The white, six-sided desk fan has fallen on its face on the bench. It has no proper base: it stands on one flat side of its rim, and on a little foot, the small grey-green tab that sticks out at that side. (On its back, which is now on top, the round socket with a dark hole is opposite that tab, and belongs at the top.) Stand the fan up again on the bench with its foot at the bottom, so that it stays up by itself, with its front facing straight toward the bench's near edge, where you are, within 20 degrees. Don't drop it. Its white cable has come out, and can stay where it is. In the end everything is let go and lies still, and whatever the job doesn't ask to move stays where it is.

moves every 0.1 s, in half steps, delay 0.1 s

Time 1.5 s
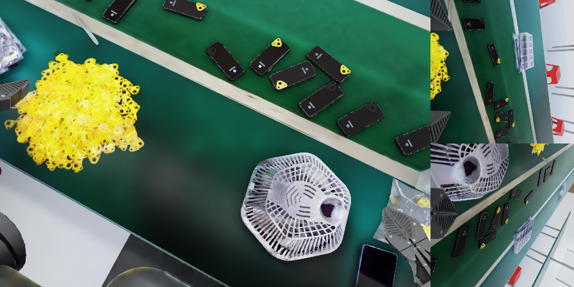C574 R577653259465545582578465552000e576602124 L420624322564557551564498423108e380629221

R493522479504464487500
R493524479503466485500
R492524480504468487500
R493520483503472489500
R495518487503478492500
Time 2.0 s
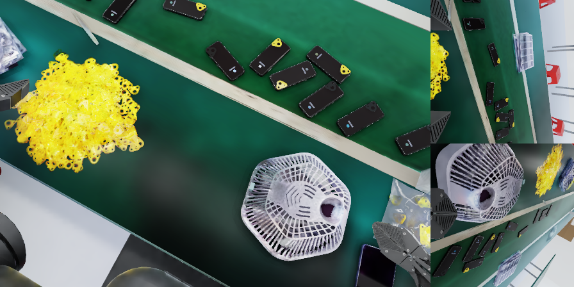C574 R574659253448548571555455571000e584601130 L420624322564557551564498423108e380629221

R497510495502488495500
R497508495503490496500
R494508492502488495500
R495512491502486495500
R495510491502484495500
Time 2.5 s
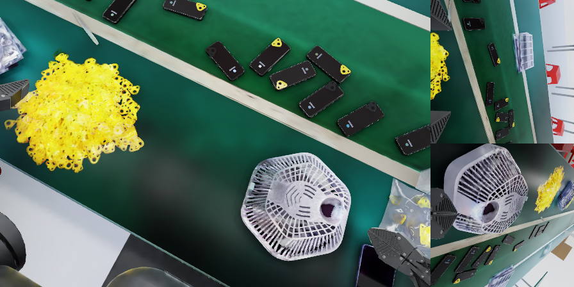C574 R573661251442549565545452575000e588601134 L420624322564557551564498423108e380629221

R497512490502486495500
R497506495503490496500
hold
hold
hold
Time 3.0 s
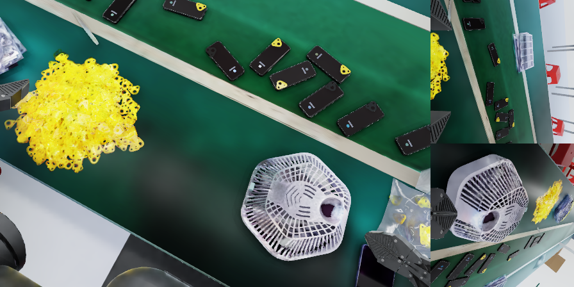C574 R573663249439549562538450578000e591602137 L420624322564557551564498423108e380629221

hold
R497518499
R496538497
R496548497
R495546498
R492542502
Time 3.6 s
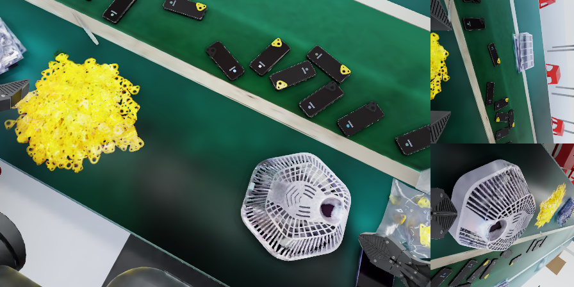C574 R572672248439550561537450578000e591605139 L420624322564557551564498423108e380629221

R487542505
R473526509
R461510511
R459500499502504499500
R459500483503504496500
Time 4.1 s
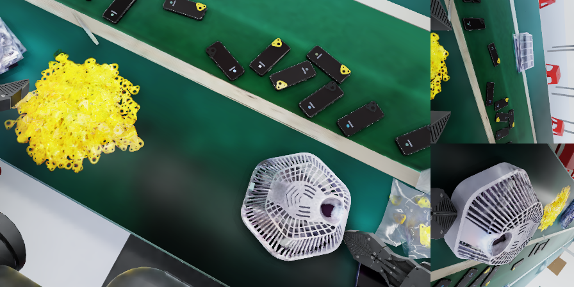C574 R565677250440550562538449577000e588609138 L420624322564557551564498423108e380629221

R460502476503504496500
R462500479504504498500
R461500482504504498500
R462500484504504498500
R461498486505506497500
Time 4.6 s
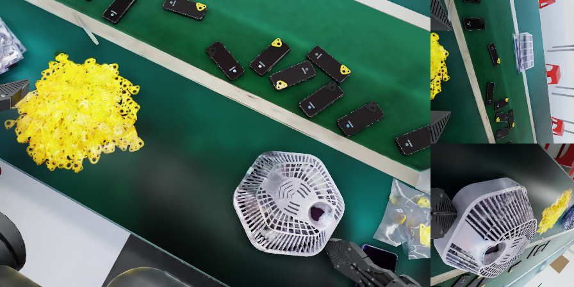C574 R556678245443550565538445575000e580608131 L420624322564557551564498423108e380629221

R461498491504506495500
R461496494503504496500
R461496495504504498500
R462496497505504497500
R461498498504506495500
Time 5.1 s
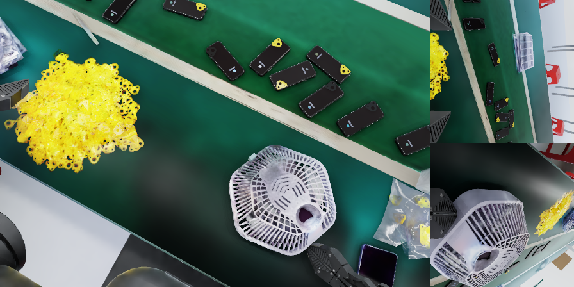C574 R547678243448550569537441572000e572609125 L420624322564557551564498423108e380629221

R458496502503506496500
R456496503504504498500
R480480492504500500500
R502466478504498500500
R518458479508490498500
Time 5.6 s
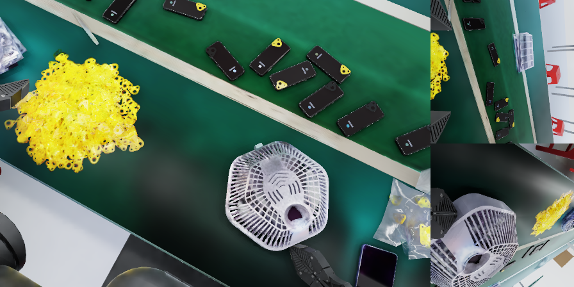C574 R541674242450549571537438569000e567608122 L420624322564557551564498423108e380629221

R519456485512484498500
R518476495507490496500
R510494497
hold
hold
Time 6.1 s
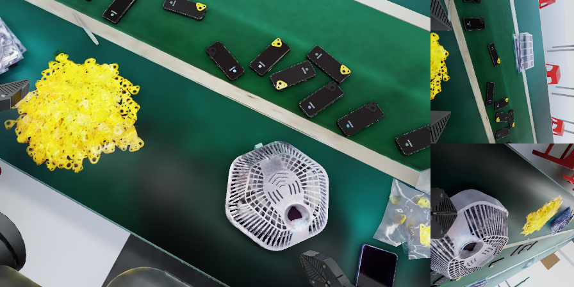C574 R543669240445547570531434568000e570604121 L420624322564557551564498423108e380628221

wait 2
L501500502e496498502
L500496504502504504500e490490507
L503492510502508508500e477480516
L506490515503512514500e466468527
L510486520504518516500e459458535
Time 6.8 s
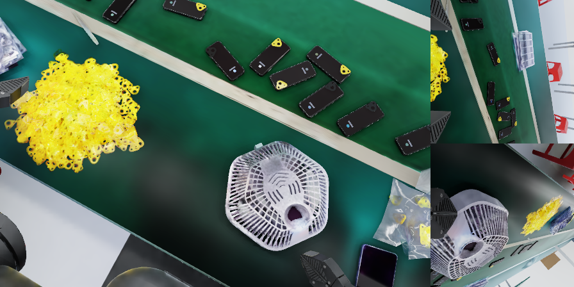C574 R543669240445547570531434568000e570604121 L421622324563560549560502420108e376624224

L515484524503522519500e453446545
L523484526502524521500e452436554
L534484530504528525500e454430563
L545484531506532524500e461422572
L558486529503536523500e468416582
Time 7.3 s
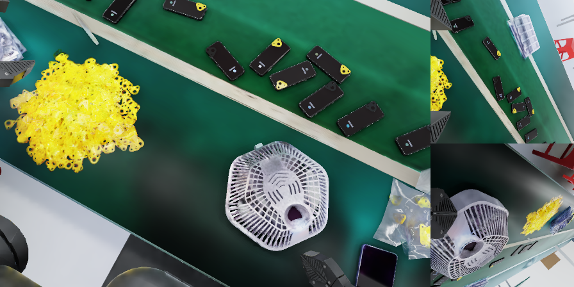C574 R543669240445547570531434568000e570604121 L428617331561570537537516409108e366608239

L569492525501540524500e478412593
L584496522501542524500e492412601
L599504516500544522500e506414607
L611514505499548521500e522418612
L619524494496550518500e539426613
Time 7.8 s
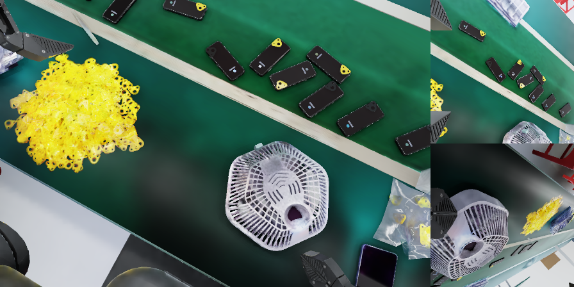C574 R543669240445547570531434568000e570604121 L452616335556581516496522403108e366588264

L628532481494550514500e555434614
L633538469493548513500e570446612
L636542454492550511500e585458607
L635546439491550509500e595468599
L630554425488546506500e603480589
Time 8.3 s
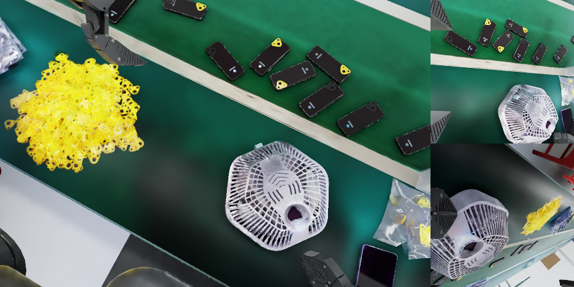C574 R543669240445547570531434568000e570604121 L486625326548587487451515414108e383575291

L626554412485544506500e606492578
L615552404484542504500e609502567
L605546398485540501500e605510554
L594542399486536498500e600516540
L582536398486532498500e593518531
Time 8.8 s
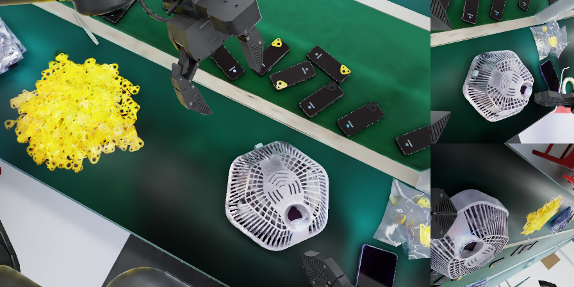C574 R543669240445547570531434568000e570604121 L514636301537584461423504437108e408574307

L568530406486528498500e584520522
L554524418487524498500e571520515
L542518433490518498500e555516510
L530514450493512499500e541512506
L518508470495506498500e523508501
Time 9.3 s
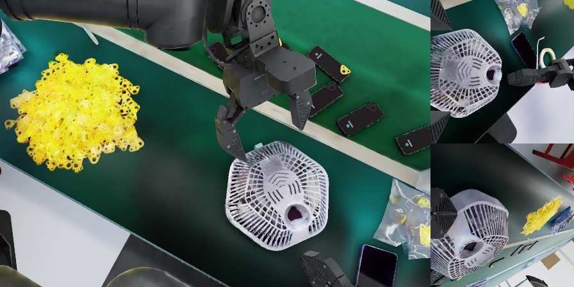C574 R543669240445547570531434568000e570604121 L527642282528580447412500453108e425578312

L507504487e507504501
hold
hold
hold
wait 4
R501498506508490498540 L501512502500500500460
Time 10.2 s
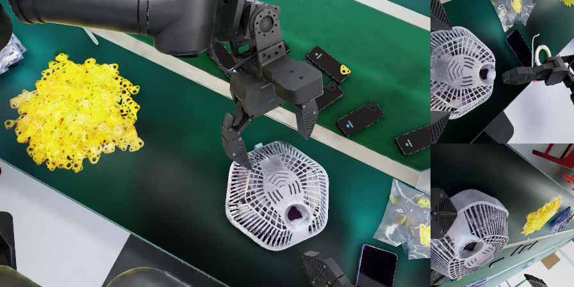C574 R543669240445547570531434568000e572604123 L528642280529579445411500453108e427579312

R504496512514482497540 L501524502500502500460
R507498514512484496540 L499524503500500500460
R506498515512482496540 L499524503500500500460
R503496514516478496540 L499526503502500499460
R507498514514484497540 L499524503501500502460
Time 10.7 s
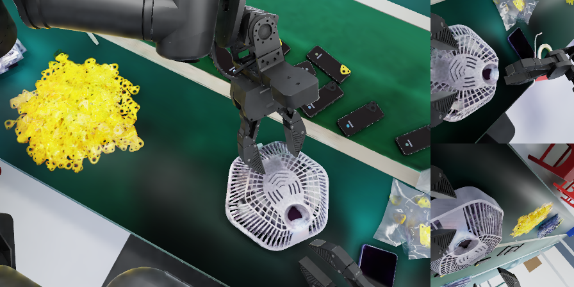C574 R544668242436540565519426564061e579608129 L528648281529579445411500454049e428581312

R507498514512484498540 L499520503501500502460
R504498512512482496535 L502522504500500500465
R507498514513482495523 L501524502500500500477
R505496513512484496512 L499522503500500500491
R505498513512486496500 L499518503
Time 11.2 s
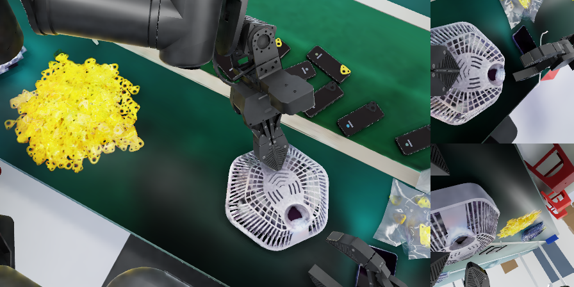C574 R545667245428535560509419558108e587611139 L528653281528579445411500454000e429583312

R504496512510486497500 L499518503
R506496511508488498500 L501518502
R504498507506492499500 L501512502
R504498507508490498500 L498508505
R502498508510488497500 L497506511
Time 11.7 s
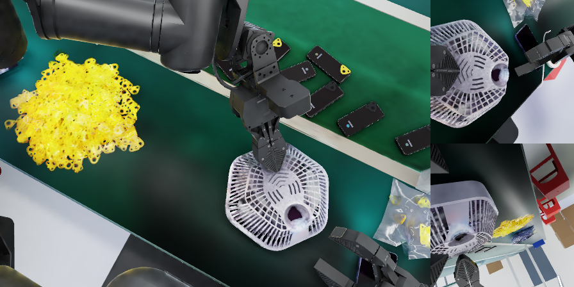C574 R545667246423533554501415553108e590615147 L528656281528578445411500454000e429585312

R505494513512488498500 L496508513
R504496512511488499500 L494508514
R503496510506492499500e516500526 L494508510
R503496510506494499500e517494525 L494508510
R503500505505490497500 L496508509
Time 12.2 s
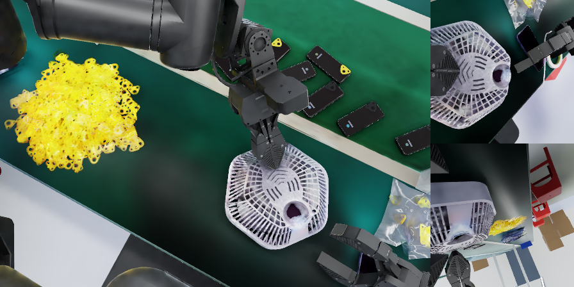C574 R546666249419530550496411546108e592618154 L528656282529578445411500454000e429585312

R503498505506490499500 L494508510
R505496509508492498500 L494508510
R502498508506492499500 L494508510
R502496508506492499500e517492525 L494508510
R501498506504494500500e520482517 L495506507
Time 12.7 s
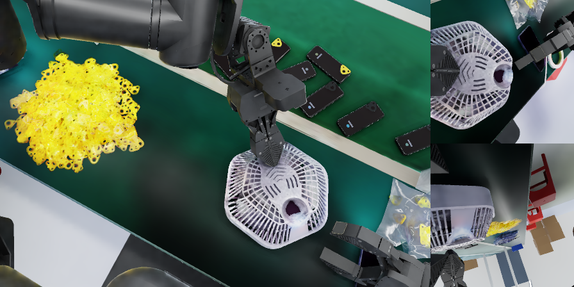C574 R546666250415527546493409541108e594619160 L527657284529578445411500454000e428586312

R502500504503494496500 L495506507
R502500504505492497500 L495506507
R503498505506492499500 L495508507
R503496510506494499500e514492522 L495508507
R502496508506492499500e518484522 L495508507
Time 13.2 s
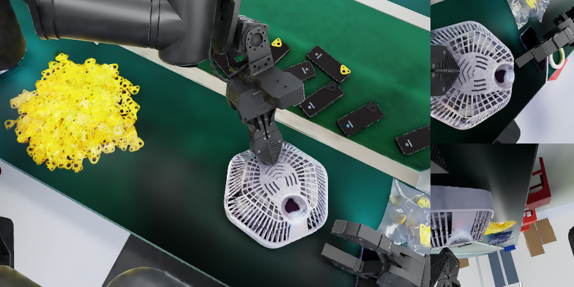C574 R547665251413526542490408537108e596618165 L527657285529578445411500454000e428586312

R504500503505490497500 L496508509
R503498505505492497500 L495508507
R500496504e511488512 L495506507
R500496504e512484505 L496506505
R501502497 L497506504
